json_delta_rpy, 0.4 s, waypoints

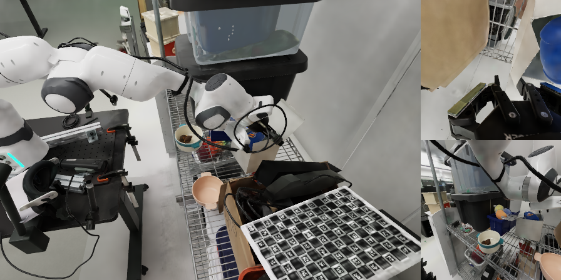R 934 -120 169, 67 -4 -74, -23 94 -26, 36. Camera 613 -675 776, 9 69 -72, 99 -13 0

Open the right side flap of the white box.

{"arm": {"position": {"x": -0.8, "y": 7.4, "z": 1.4}, "rotation": {"roll": -0.9, "pitch": -0.1, "yaw": 0.2}}}
